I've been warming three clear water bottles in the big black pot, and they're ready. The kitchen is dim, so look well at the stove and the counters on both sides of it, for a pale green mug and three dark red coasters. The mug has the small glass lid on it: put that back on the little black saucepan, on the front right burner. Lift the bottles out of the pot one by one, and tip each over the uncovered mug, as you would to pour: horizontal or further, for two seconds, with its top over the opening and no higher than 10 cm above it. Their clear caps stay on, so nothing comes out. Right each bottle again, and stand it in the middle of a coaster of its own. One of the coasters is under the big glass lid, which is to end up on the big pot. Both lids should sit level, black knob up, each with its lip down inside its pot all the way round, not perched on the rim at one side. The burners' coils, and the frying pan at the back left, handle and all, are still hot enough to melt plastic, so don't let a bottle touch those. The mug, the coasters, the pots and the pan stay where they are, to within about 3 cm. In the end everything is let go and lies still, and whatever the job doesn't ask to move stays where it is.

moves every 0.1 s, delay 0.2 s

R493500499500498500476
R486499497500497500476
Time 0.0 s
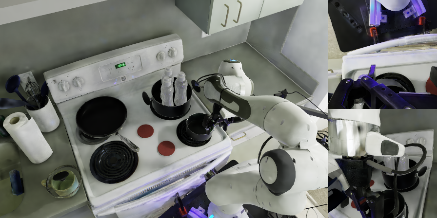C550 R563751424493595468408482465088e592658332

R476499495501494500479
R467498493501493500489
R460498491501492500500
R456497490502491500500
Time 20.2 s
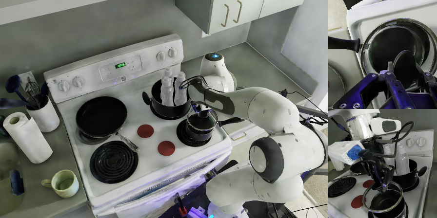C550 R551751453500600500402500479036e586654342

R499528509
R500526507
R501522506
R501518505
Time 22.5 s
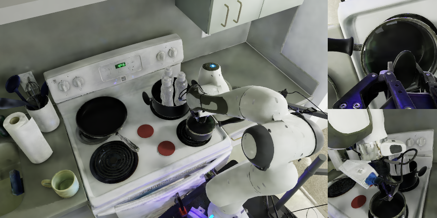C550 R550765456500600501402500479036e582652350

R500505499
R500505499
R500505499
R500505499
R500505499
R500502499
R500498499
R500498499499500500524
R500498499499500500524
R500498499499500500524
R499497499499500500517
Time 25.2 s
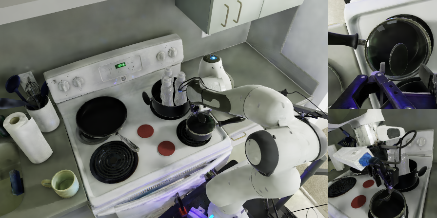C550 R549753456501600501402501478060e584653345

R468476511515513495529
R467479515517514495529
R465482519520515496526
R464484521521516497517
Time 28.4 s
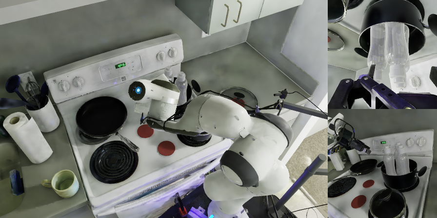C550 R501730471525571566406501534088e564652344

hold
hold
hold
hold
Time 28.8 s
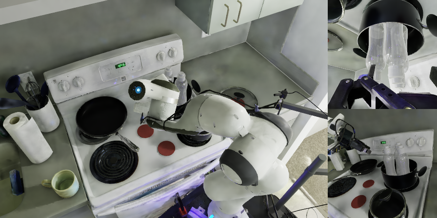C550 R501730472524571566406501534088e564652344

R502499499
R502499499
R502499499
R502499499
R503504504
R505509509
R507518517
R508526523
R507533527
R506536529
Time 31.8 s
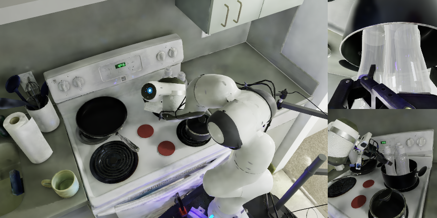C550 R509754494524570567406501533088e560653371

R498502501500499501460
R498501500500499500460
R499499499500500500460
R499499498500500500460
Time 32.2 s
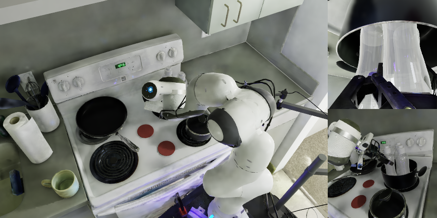C550 R509755496523571567406500533066e560653373

R499499498500500500460
hold
hold
hold
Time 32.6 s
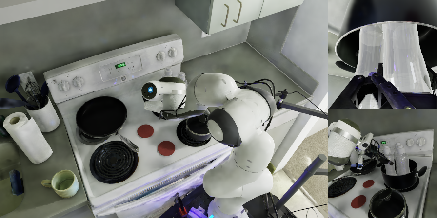C550 R509755495523571567406500533066e560653373

hold
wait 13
R502494499
R501488500
R501475500
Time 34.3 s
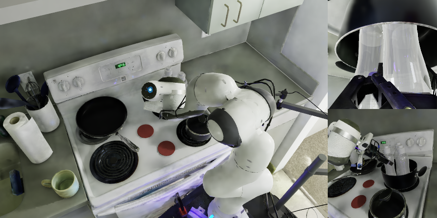C550 R508754495523571567406500533066e560653373

R501464500
R501447500
R501434501
R501425501500498497490
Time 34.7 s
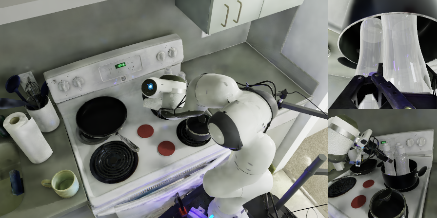C550 R509749495523572566406498534066e560652369

R500422500500498496490
R485428490501493492490
R470436480501488488490
R460457474499486487490
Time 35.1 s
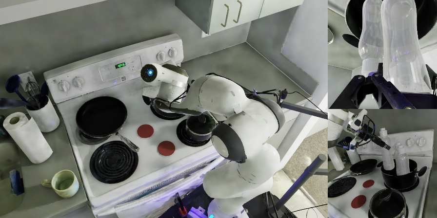C550 R508728495522571567406498533066e562651359

R458474472498485486490
R459486474497486486490
R469493483497489489490
R469494484496489490490
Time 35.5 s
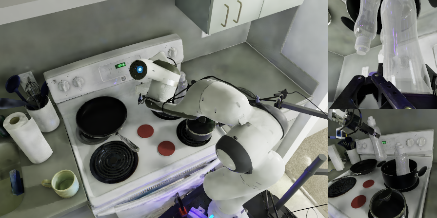C550 R497714486520567571402507521066e563651352

R467494483496489490490
R462494480495488490490
R466495484496490491490
R464496483495490492490
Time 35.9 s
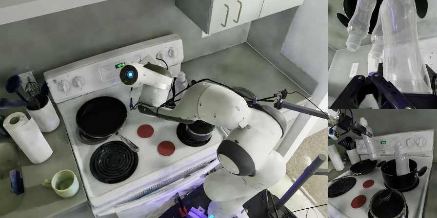C550 R487712478517567572402516509066e562651351

R463497483495490493490
R458497480494489493490
R464498485495491494490
R463497483495491494490
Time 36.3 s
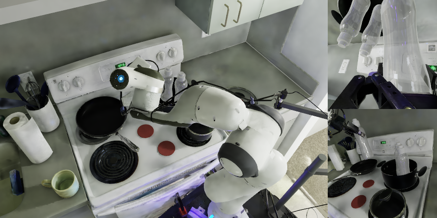C550 R478711472515568572402521500066e562651351

R462497482495490494490
R459497479495490494490
R458497476494489494490
R457496474494489494490
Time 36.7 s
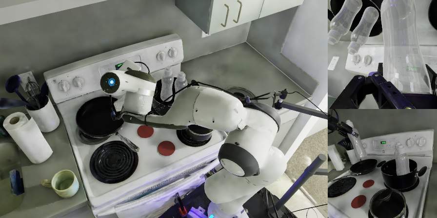C550 R468710465511570571403524491066e561652352

R458496475494489493490
R459497473495488491490
R460499472496486489490
R461500471497485488490
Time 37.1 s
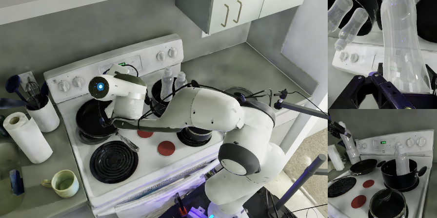C550 R456708454506572569406528479066e559652354

R464502470498484485490
R466503469499483483490
R473502480500486485490
R476505480500486483490
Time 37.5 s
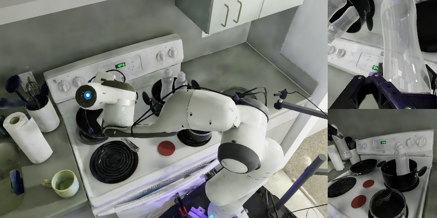C550 R447710442504573568414538464066e557652356

R478509480500485480490
R479515476499484477490
R479521472498483476490
R483515483498487482490
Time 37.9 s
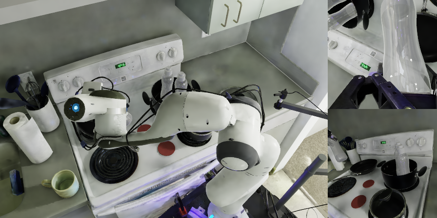C550 R443712433506573568425549455066e555652358

R485517485497488481490
R487519486497487479490
R488523484496486477490
R487525482496486476490
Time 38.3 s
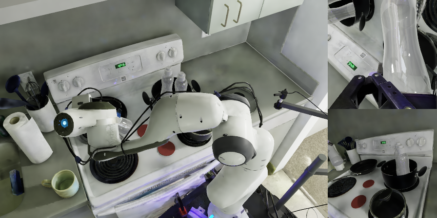C550 R440719424511573567442560444066e550654362

R487522486496487478490
R486519490496489479490
R486516494495490481490
R485514496495490481490
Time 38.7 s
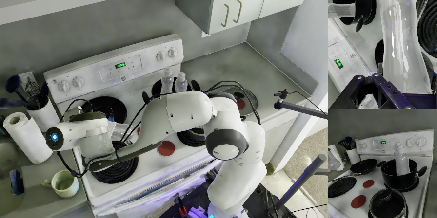C550 R439727416519573566464568436066e544656367

R485512497495491482490
R484511497496491483490
R483511497496491483490
R483511498496491484490
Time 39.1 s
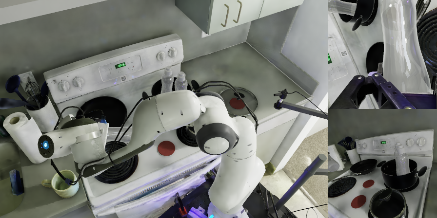C550 R438732412526572565482569430066e538659372

R483511498495492484490
R482511499495492484490
R482511500496492484490
R481512500496492484490
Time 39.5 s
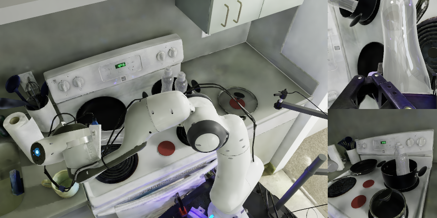C550 R436736409531570564498567426066e531664375

R480513499496492484490
R480513499496492484490
R479513498495492484490
R479513498495492484490
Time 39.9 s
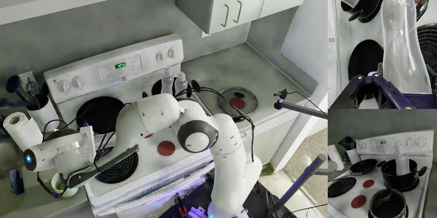C550 R433739406536568563514563424066e523669377

R479513497496492484490
R479513497496492484490
R478513496496491484490
R477513496496491484490
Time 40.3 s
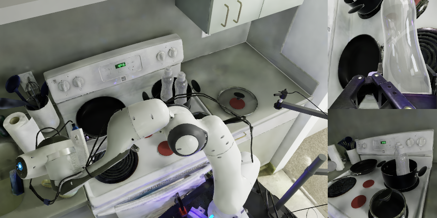C550 R429743402541566563532555423066e515676376

R477513496496491484490
R477512496496492484490
R476512496496492484490
R477511496496492485490
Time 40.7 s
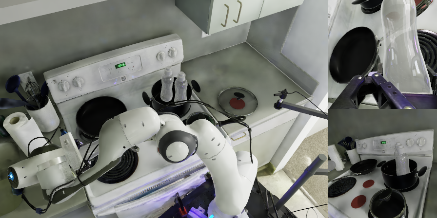C550 R424746398543563565547546425066e508684373

R481509499497494488490
R484508501498496489490
R485506503498497490490
R486505505499497491490
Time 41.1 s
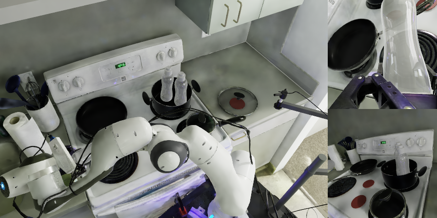C550 R420748394544561566558537427066e502690369

R488505505499498492490
R489505505499498493490
R489505505499499493490
R489505505500499492490
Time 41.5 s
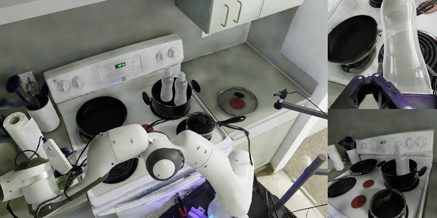C550 R417749393546559566563531429066e499696365

R491505506501500493490
R494506506501501495490
R497506507501501497490
R498505509501502498490
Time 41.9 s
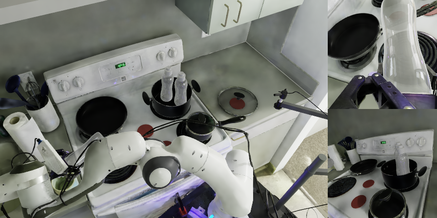C550 R414749392547558567567526430066e496701361

R499503511502502498490
R500503511502502498490
R499503509
R499503506
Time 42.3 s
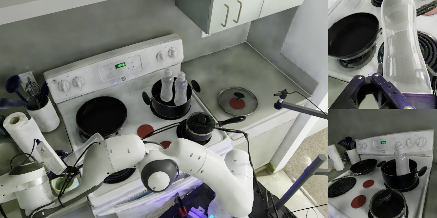C550 R413750392548558566567525430066e495704360

R499500503
hold
R500497499
R500497499
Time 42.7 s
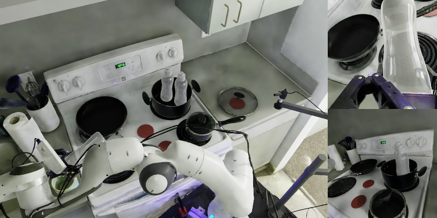C550 R413751394549556567566525429066e494707359

hold
hold
hold
hold
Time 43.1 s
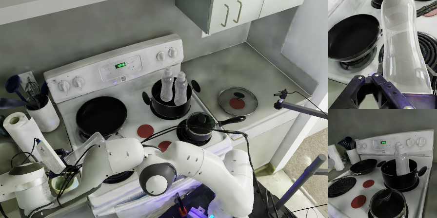C550 R413751394549556566566526429066e493707358

hold
hold
hold
hold
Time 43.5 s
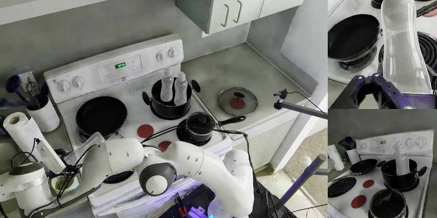C550 R413751394549556566566526429066e493707358

hold
hold
hold
hold
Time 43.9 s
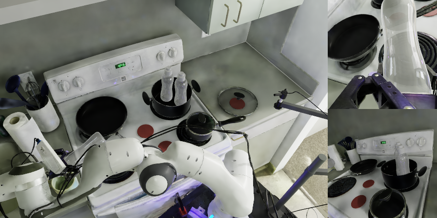C550 R413751394549556566566526429066e493707358

hold
hold
hold
hold
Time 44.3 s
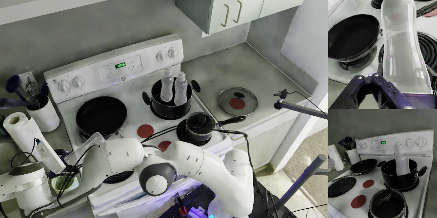C550 R413751394549556566566526429066e493707358

hold
hold
hold
hold
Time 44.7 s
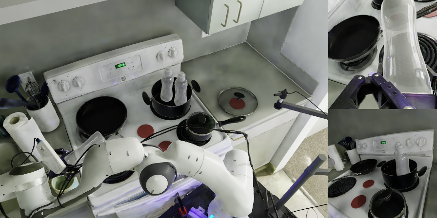C550 R413750394549556567566526430066e494707359

hold
R506502503499501503490
R512503505498502506490
R519503508497504510490
R525501510496505512490
R532495509497506515490
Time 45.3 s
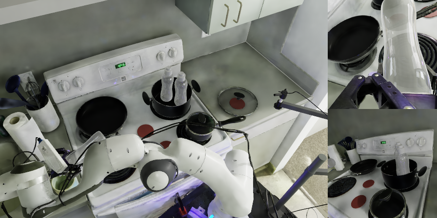C550 R415751395549557566565526429066e496703362

R537492507498506516490
R538489502499505516490
R536488499500504515490
R533486496501503514490
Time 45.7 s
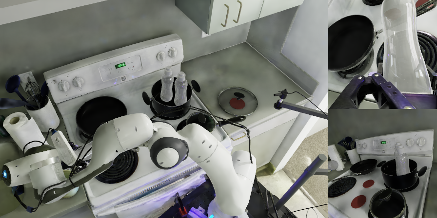C550 R422750399546565560557531423066e504688374

R529486495502503514490
R525484494502502515490
R522483494501502516490
R519481495500502516490
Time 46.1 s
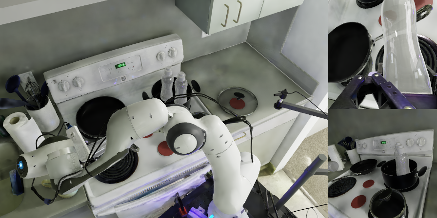C550 R432746400541570559550537422066e518674378

R517479497500502516490
R514478498500502517490
R511477499501501517490
R508475501501502518490
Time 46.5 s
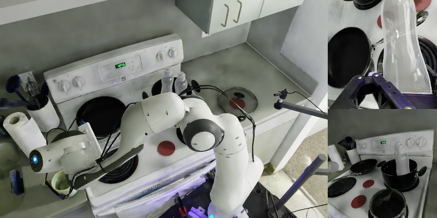C550 R438742401534574558544543421066e530664376

R507473502501502518490
R505466508501504523490
R504459514501505527490
R503456518501506528490
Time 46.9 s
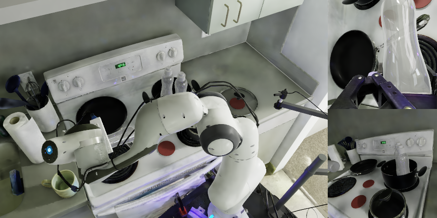C550 R443737404523579557534549419066e544656367

R503455519501507527490
R502455519500508527490
R500456519499508527490
R499457522499509528490
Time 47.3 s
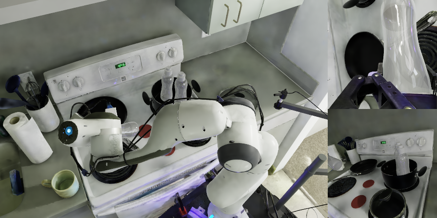C550 R445729411511582556515554417066e555652355

R499457524498509528490
R502459524497509528490
R505461525497510528490
R509465524496511528490
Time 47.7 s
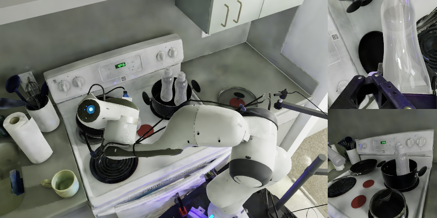C550 R449720420497585553491553416066e564652345

R512469524496511527490
R516475522495512527490
R518479521494512526490
R521485519495512523490
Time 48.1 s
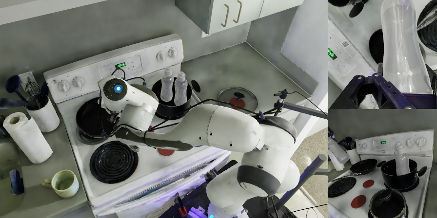C550 R456712431483585551467544416066e571653339

R522488518496511520490
R521490517496511518490
R521492517498509515490
R521493518500508512490
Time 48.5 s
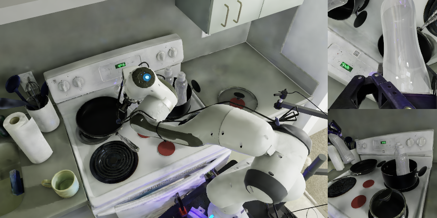C550 R467711441474583549448530420066e577654334

R520494518501506510490
R521493520502505508490
R522492522503504507490
R523491523504503505490
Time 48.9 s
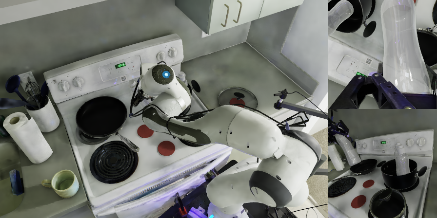C550 R479713448472582550437524426066e581656332

R524491525505501504490
R525491526506501503490
R525491527506501503490
R525493527506501502490
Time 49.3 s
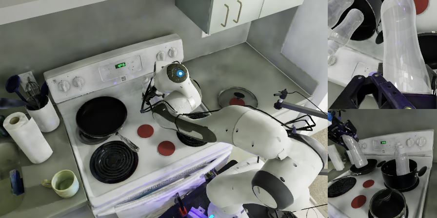C550 R492715456472580553431521431066e583657330

R526494527506501502490
R526495527506501501490
R527495528505501501490
R527494529505501500490
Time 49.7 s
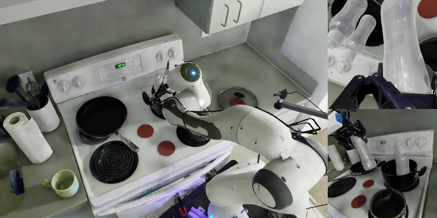C550 R502717462473579555428521434066e584657329

R527493530505501500490
R527493532505500499490
R528493533505500499490
R528494535504500499490
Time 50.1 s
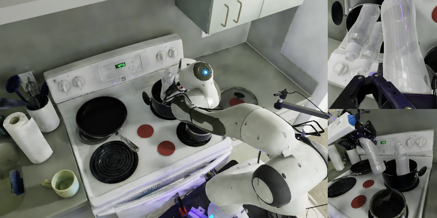C550 R514721468474579556425520437066e585657329

R528495536504500499490
R528496538504500499490
R527497539504500498490
R527496540504500499490
